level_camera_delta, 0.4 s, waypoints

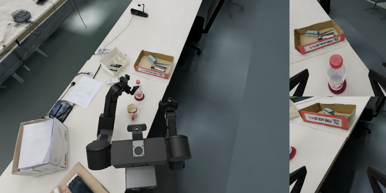R 152 1210 659, -6 36 93, 100 3 6, 99. L -105 1064 731, 65 41 64, 70 -1 -71, 99. Camera 1324, -2 87 50, 100 2 0

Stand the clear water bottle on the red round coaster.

L488488490502499499501
